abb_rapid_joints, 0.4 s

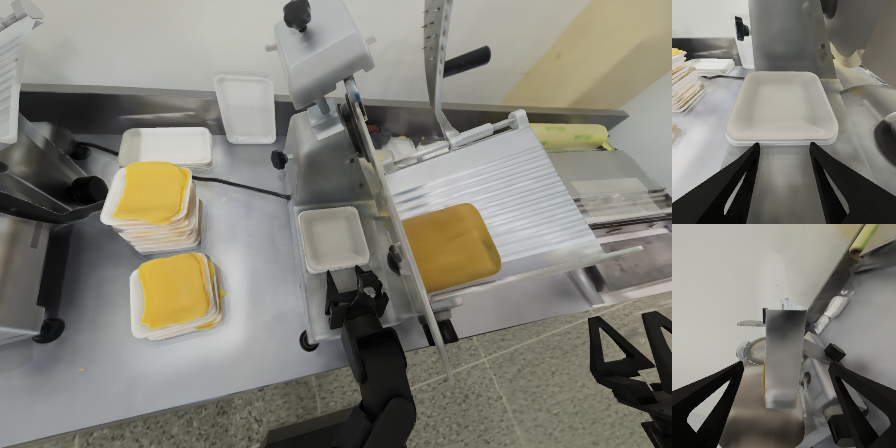R joints -9 11 -9 -135 -62 -48 33, 421 -290 309, 100 0 -1, -1 -47 -88, 99. L joints 36 0 -53 72 21 52 -30, 594 9 111, 93 4 -37, 4 -100 0, 57. Camera 470 137 580, 44 -25 -86, -20 -96 18
T_ROB_R: MoveAbsJ [-8.6,10.8,-8.8,-135.4,-61.9,-47.6,32.5], vmax, fine, tool0;
T_ROB_R: g_MoveTo 99.4;
T_ROB_L: MoveAbsJ [35.7,-0.2,-53.0,72.4,21.3,51.9,-30.3], vmax, fine, tool0;
T_ROB_L: g_MoveTo 56.8;

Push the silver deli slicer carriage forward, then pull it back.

T_ROB_R: MoveAbsJ [-14.7,11.1,-8.5,-127.8,-62.3,-46.0,32.5], vmax, fine, tool0;
T_ROB_L: MoveAbsJ [33.5,-2.2,-55.6,79.4,17.5,56.1,-35.3], vmax, fine, tool0;
T_ROB_L: g_MoveTo 57.5;
